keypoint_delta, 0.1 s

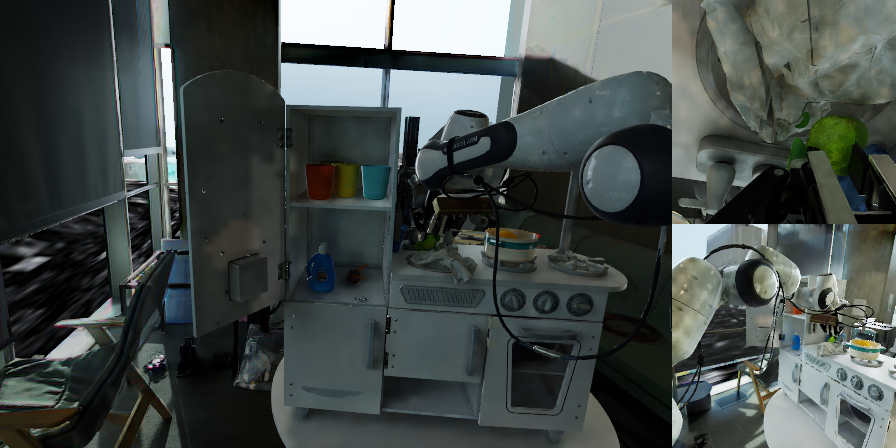R 251 254 991, -9 90 43, -98 0 -19, 25. Camera 313, 1 22 98, 100 -3 0

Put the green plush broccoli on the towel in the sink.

R501527503474503492523503501
